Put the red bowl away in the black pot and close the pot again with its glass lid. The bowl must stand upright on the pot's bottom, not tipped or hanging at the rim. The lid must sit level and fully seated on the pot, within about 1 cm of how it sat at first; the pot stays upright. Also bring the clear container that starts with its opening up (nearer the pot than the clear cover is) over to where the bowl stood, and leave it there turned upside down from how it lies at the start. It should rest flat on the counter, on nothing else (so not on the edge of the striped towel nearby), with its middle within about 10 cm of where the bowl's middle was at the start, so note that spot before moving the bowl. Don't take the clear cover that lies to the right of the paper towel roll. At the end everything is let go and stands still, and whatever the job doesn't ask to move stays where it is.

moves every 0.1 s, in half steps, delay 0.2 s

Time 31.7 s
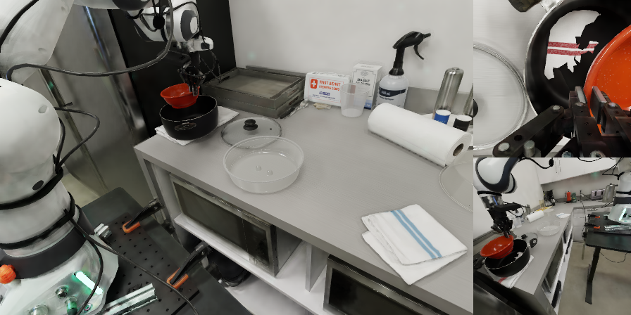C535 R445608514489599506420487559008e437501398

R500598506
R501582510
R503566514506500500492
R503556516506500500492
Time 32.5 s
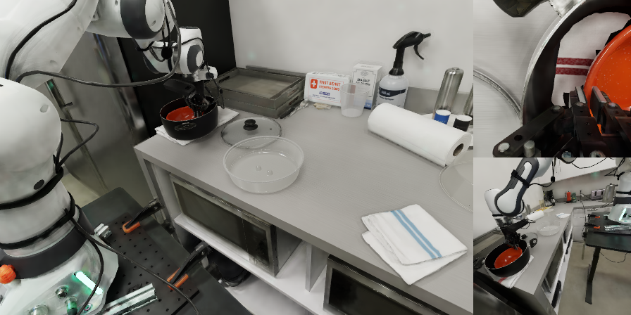C535 R444632512489599505421488560008e437514403

R503506514506498500520
R502504512506498500520
R501504510506498500519
R501504510506498500511
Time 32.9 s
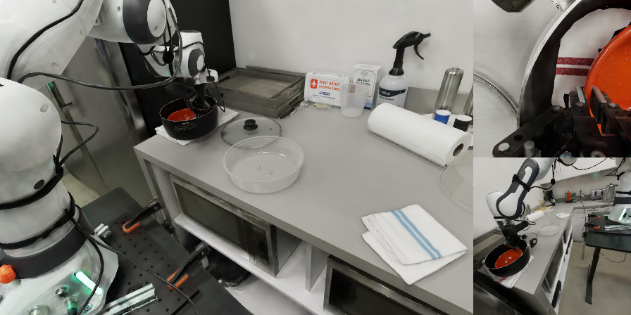C535 R445635513489599506421487560012e437516403

R504476505
R506448500
R503406497
R502370493
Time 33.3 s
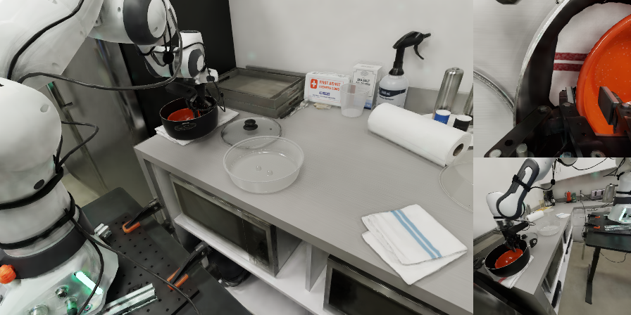C535 R445634514489599508421486560027e437516403

R524362477496498499540
R543368459489498500540
R566412447487498498540
R583452441487498498540
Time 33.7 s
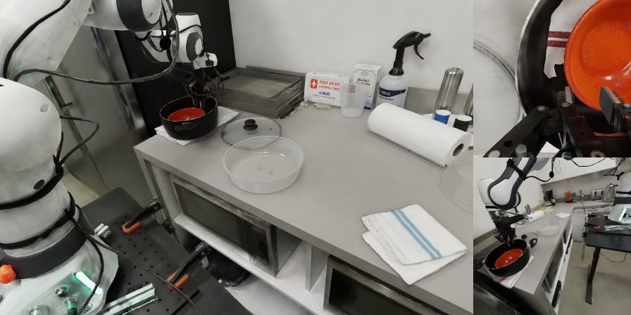C535 R448619518491599511421486559034e437509401

R588486442488498496537
R586504444488498496529
R586506449488496496521
R583506454488496496512
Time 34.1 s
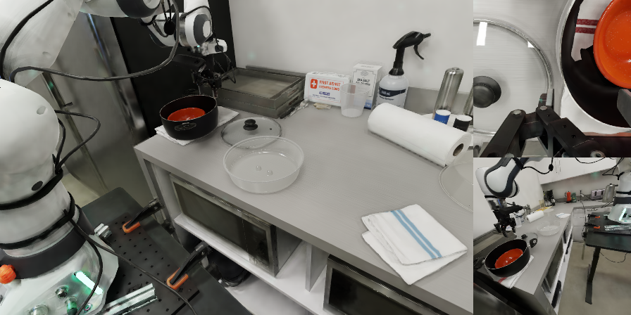C535 R461611513495600508421491560067e440504399

R583514460490496495500
R584524466490498495500
R582534469490498495500
R577548473491498499500
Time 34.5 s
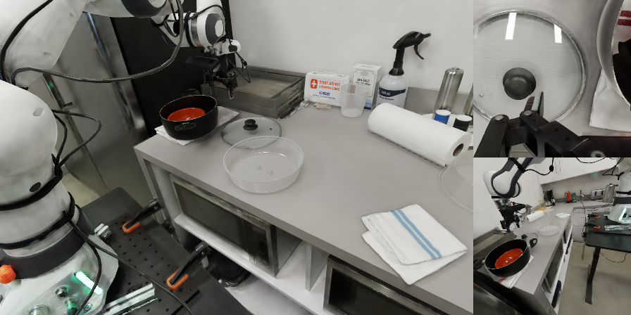C535 R475612508499600504420497560084e443505398

R570556477494498500500
R563556480
R548544485
R539538490
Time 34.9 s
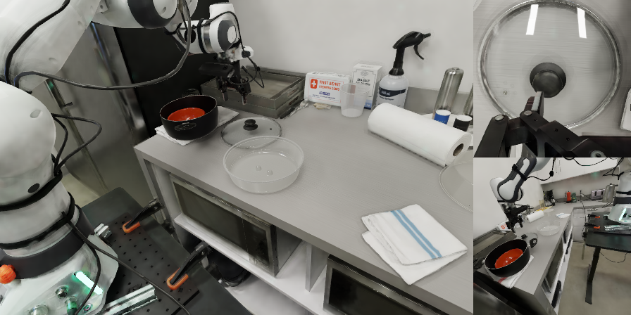C535 R486619504501600501421500561084e447511398

R530532494
R525530493
R523526494
R521522495
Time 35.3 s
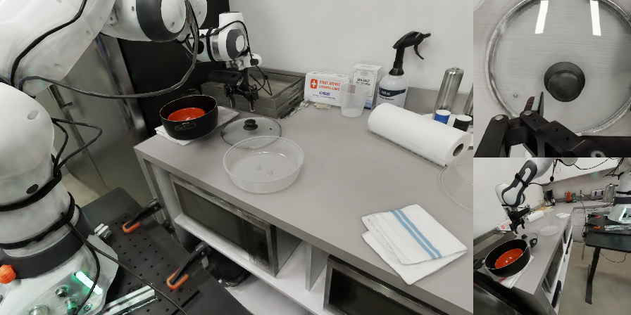C535 R492626502501600500420501561084e449517399

R520518495
R517516494
R517516494
R515516495
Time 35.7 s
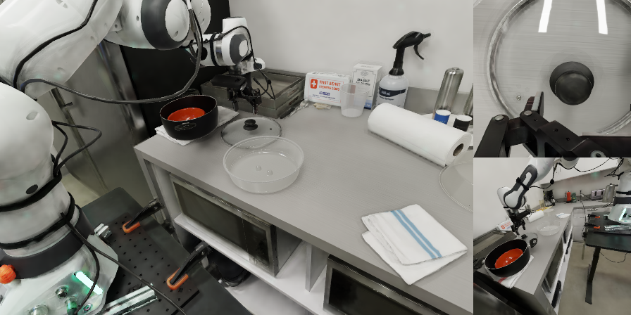C535 R494629502501600500420501561084e450520399

R515514495
R511508496
R509504495
R507500495
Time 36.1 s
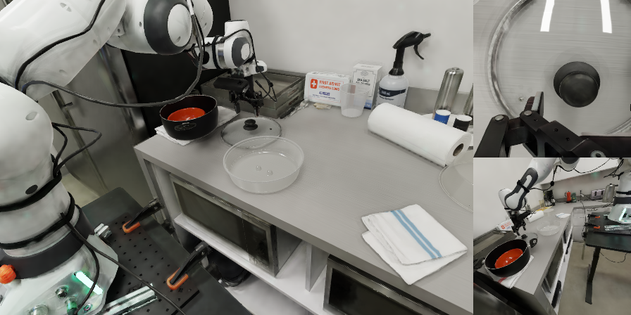C535 R496631502501600500420501561084e450522399

R505498496
R504498494
R504500494
R504500494
R502500495
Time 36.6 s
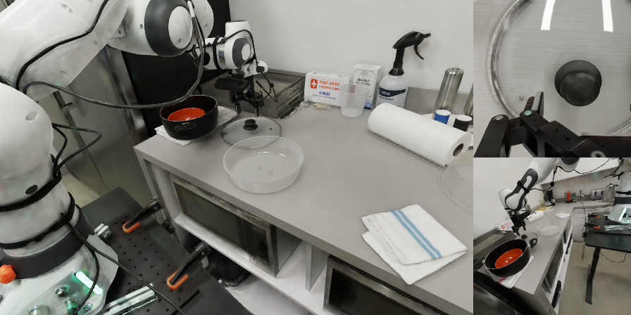C535 R497632502501600500420501560084e451523399

R499500496
R496498499
R494498500
R494498502
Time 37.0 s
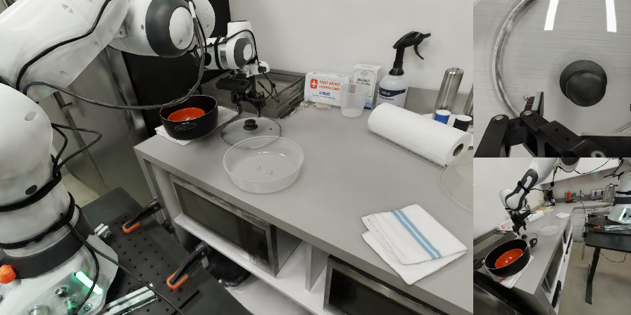C535 R498632501501600500420501560084e451523399

R496500501
hold
hold
hold
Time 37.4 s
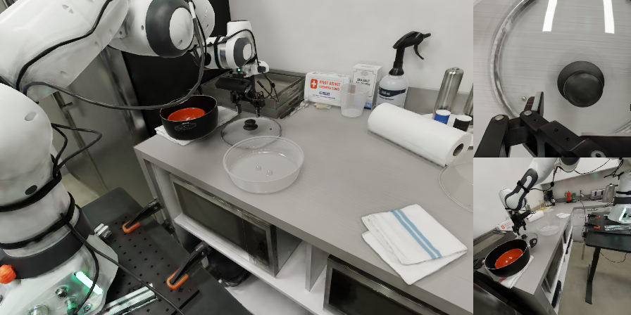C535 R497632501500600500420501560084e451524399

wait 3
R499516503
R500534506
R500546506
R502552506
R502538506
R501520508
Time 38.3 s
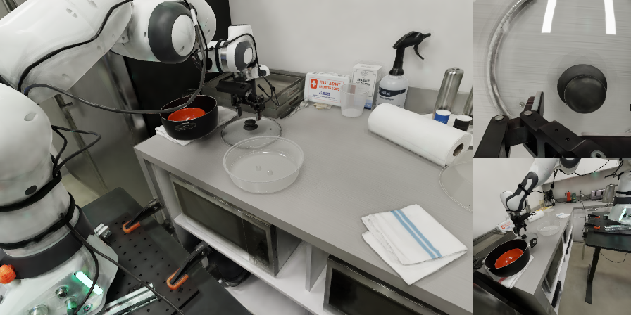C535 R497636501500600499420500560084e451527399

R501504510
R501496508
R498496507502498499460
R498498505502498499460
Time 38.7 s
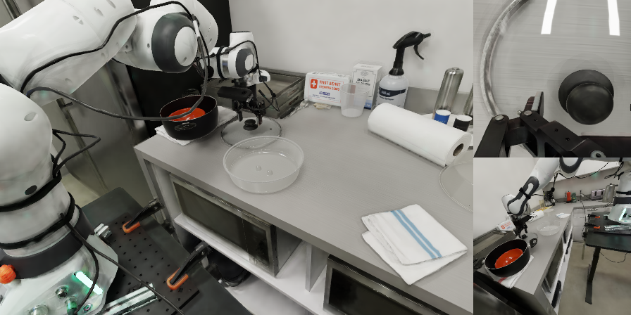C535 R497640501499600499420500560084e451531399

R496500501500500500460
R498500501500500500460
R500500500500500500460
R502500499500500500460
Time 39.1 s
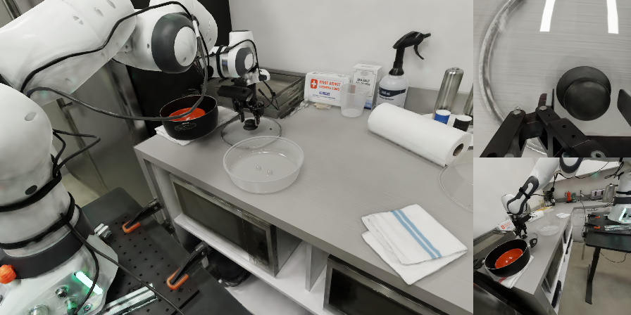C535 R497639502500600500420500560059e451531400

R502500499500500500460
R502500499500500500460
R502472499500500500460
R502446499
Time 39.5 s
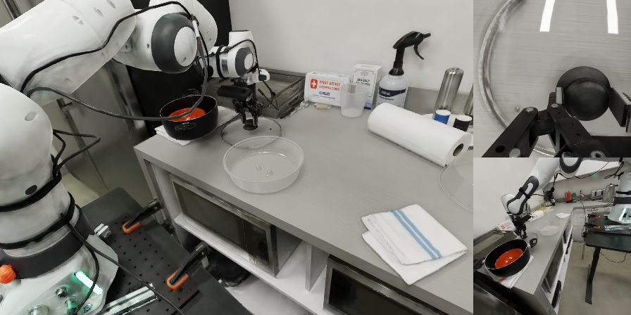C535 R497639502500600500420500559046e451531400

R502400499
R501356497
R497322492
R493354486
R486354479
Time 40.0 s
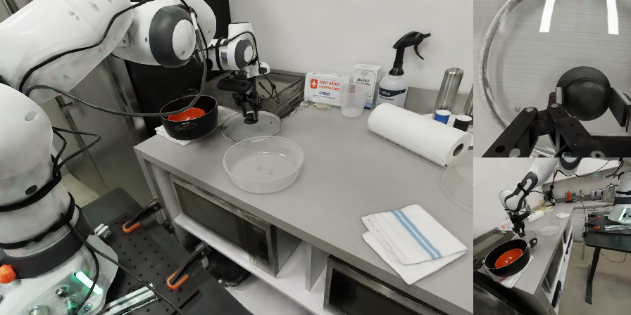C535 R498630504501600501420500559046e451527399

R459368485
R432368494
R408400503
R394432507
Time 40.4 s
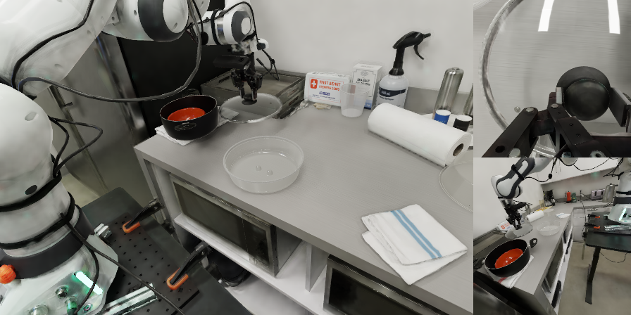C535 R498611505501600501419500559046e450515398

R390462507
R417478500496506501490
R422482500498506501490
R425480505500508500490
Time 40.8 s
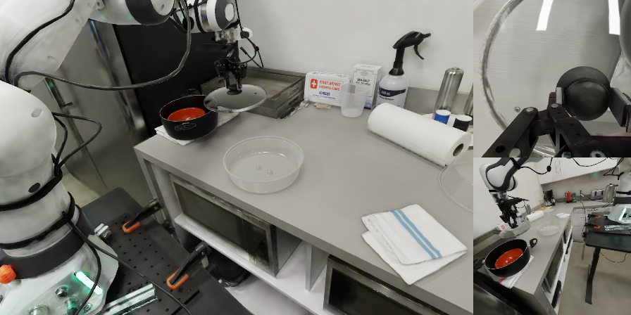C535 R483603509500600500418500557046e445508398

R417476510500508500490
R431474509502506499490
R426474513502506499490
R424476514502506499490
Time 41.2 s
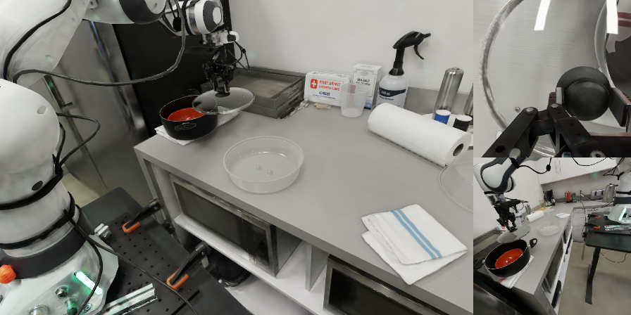C535 R472605511499600499418500557046e440508400

R417478517502506499490
R433478513504506499490
R429480516504506499490
R426482518504508499490
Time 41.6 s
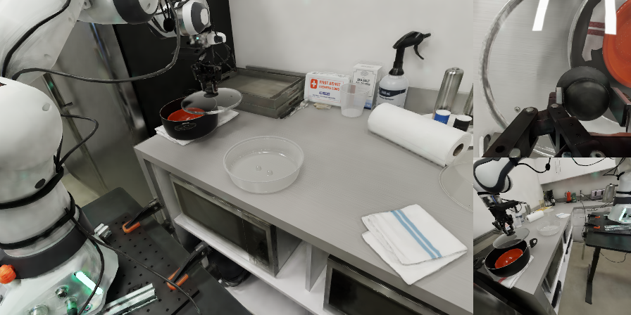C535 R460605514499600499418500557046e436508401

R423482521504508499490
R433482519504506499490
R442484521504506499490
R454486518504506499490
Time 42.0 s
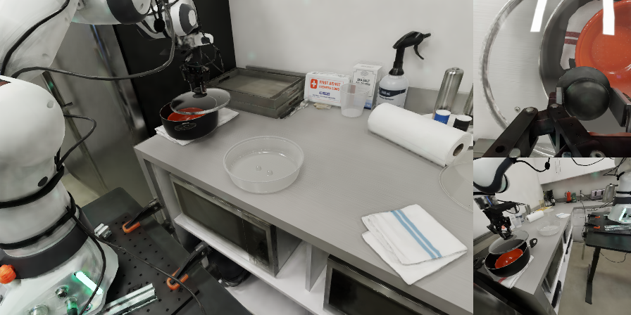C535 R448605516499600499418500557046e431508402

R462486520504506499490
R469486520504506499490
R473484520504506499490
R477484519504508499490
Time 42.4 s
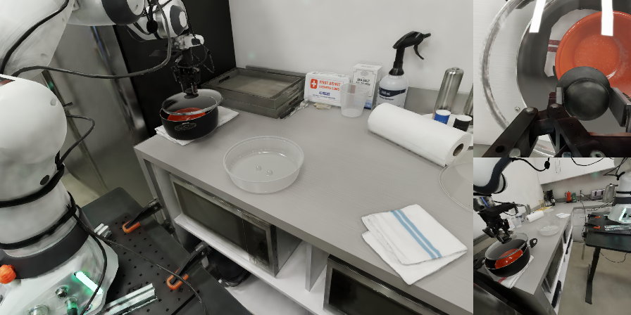C535 R440606518499600499418500557046e428508403

R481484517501508497490
R482482515501506497490
R482482515501506497490
R485482512501506497490
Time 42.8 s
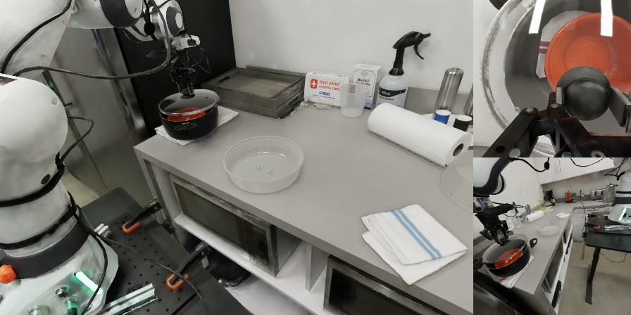C535 R437606519499600499418500557046e427509404

R490480508501506497490
R496480506499506498490
R499480504499506498490
R501480504499506498490
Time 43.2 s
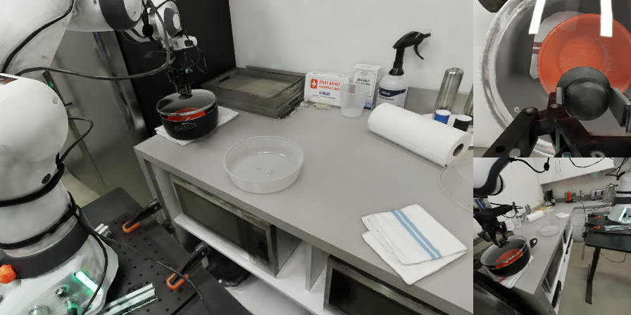C535 R434607521499600500418499557046e425510405

R501480504501506497490
R501480504501506497490
R501480502
R500484500
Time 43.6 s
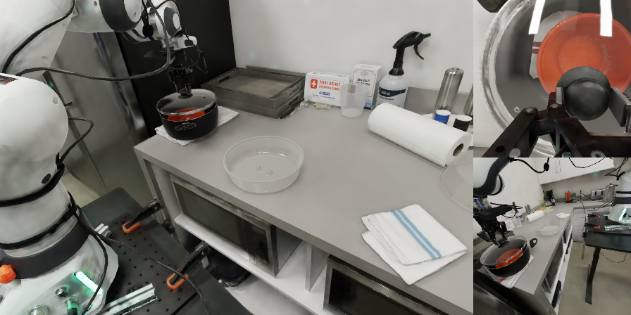C535 R434606521499600500419499558046e425511405

R501488497
R502494495
R502496495
R502498495
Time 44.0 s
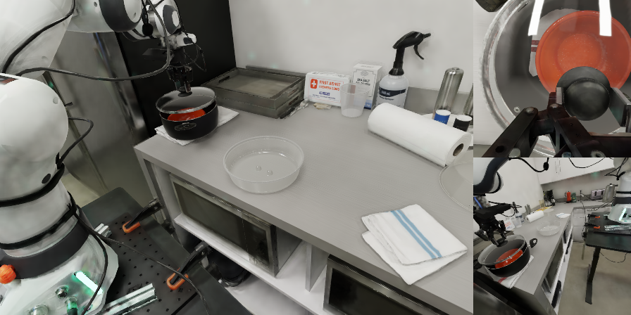C535 R434604522500600500420500560046e425511405

R500498494
R500500494
R500500494
R501500496
hold
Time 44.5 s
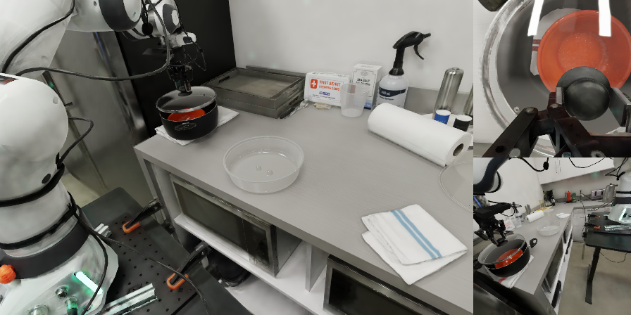C535 R434604522500600500420500560046e425510405

hold
hold
hold
hold
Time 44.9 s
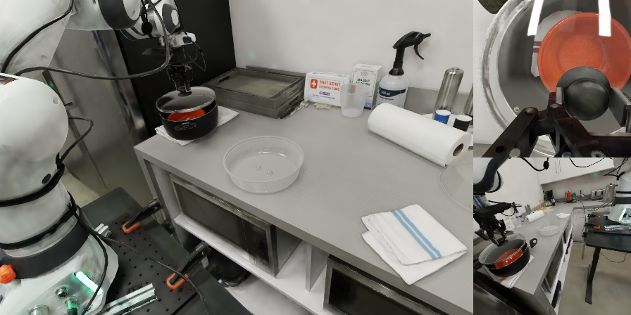C535 R434604521500600500420500559046e425510404

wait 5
R498518513
R497536522
R498544524
R496548525
R497542522
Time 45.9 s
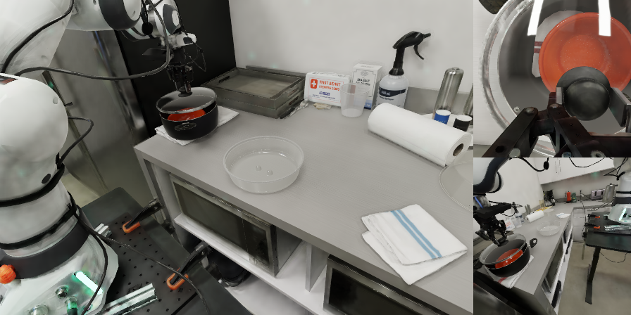C535 R435605521500600499420501560046e425511405

R497534520
R498526518
R497520516
R496516514
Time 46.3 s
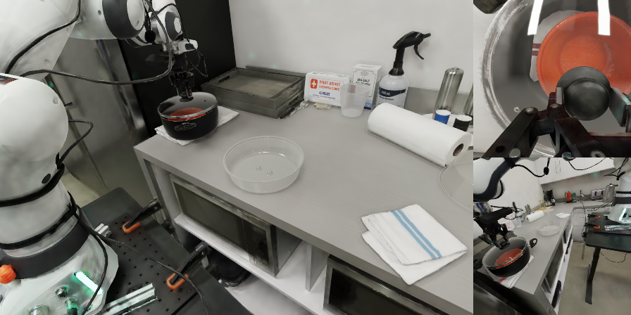C535 R434610521500600498420501560046e425514406

R496514512
R497514510
R496514508
R496514506502500499526
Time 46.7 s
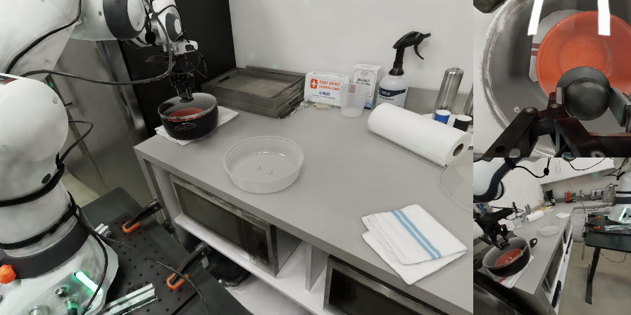C535 R434611521500600499420500560046e425515406

R496512506502500499526
R498512505502500499526
R497512503500500500519
R496486501500500500511
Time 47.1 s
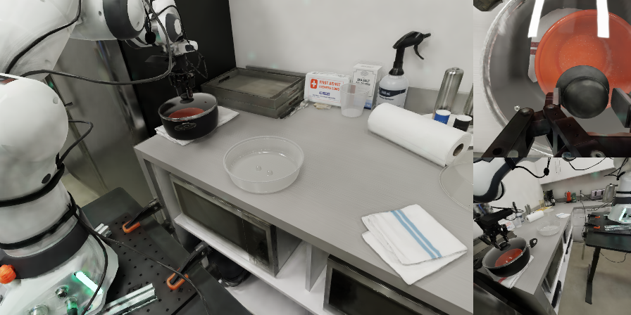C535 R434611522500600500420500560056e425515406

R496458501
R522438471
R546426437
R562446410496500501468
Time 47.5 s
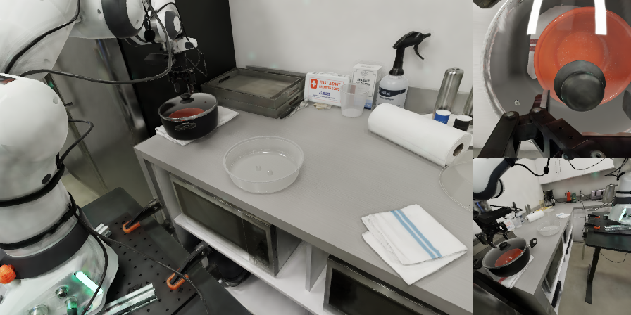C535 R435607523500600501420499560072e426512405

R569470400497500503468
R565492395497498503470
R542506413498496505480
R537512417500496506489
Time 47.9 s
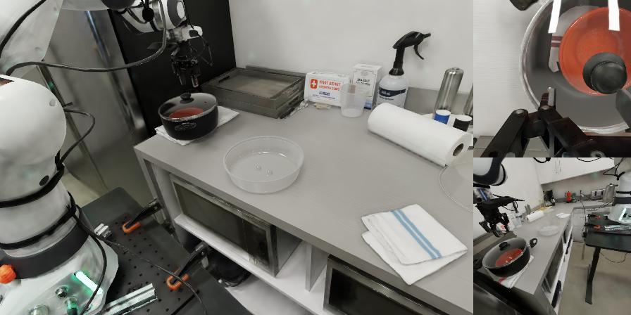C535 R444598515501600501421500562056e429500400

R535514420502498506500
R542514415503498508500
R532510429501498508500
R536510428503500509500
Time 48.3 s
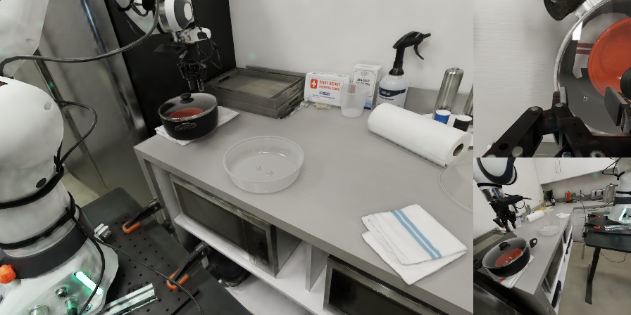C535 R452599504501600501421500562039e433490393

R538510427503500509500
R544514421503500509500
R534510435503500509500
R538510434503500509500
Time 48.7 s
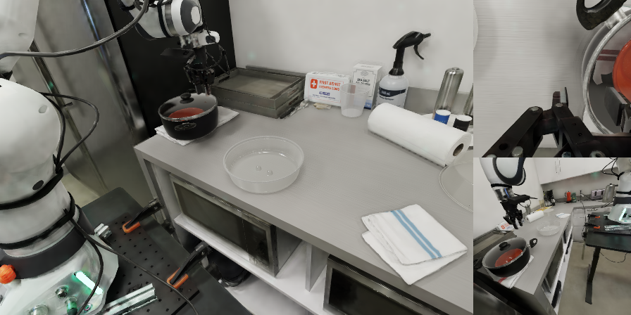C535 R459601495500600502422499563039e436484388

R540510433505500509500
R546512426505500509500
R536510441505500509500
R538510438505500509500
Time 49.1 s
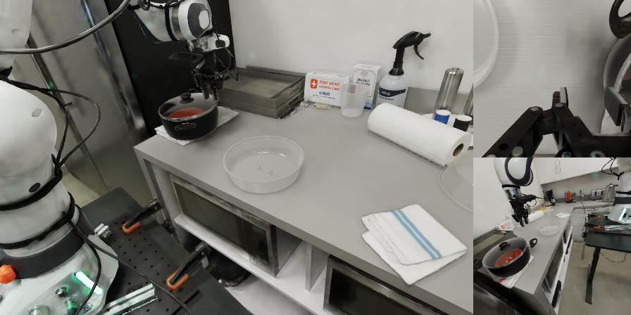C535 R467603485499600502423497563039e438480383

R539510437505500509500
R545512429505500509500
R537510442505500509500
R539510442507502508500
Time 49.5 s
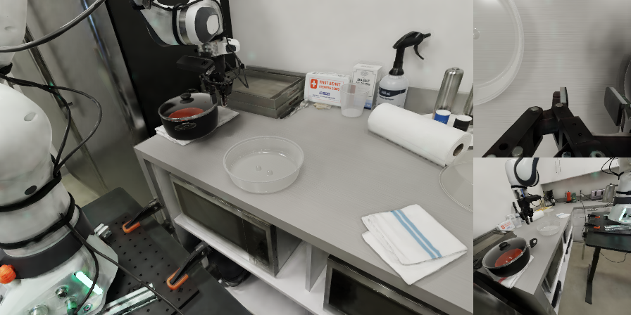C535 R474604476497600503424495564039e441477379

R543510440507502508500
R546510433507502508500
R536508447506500506500
R540508444506500506500
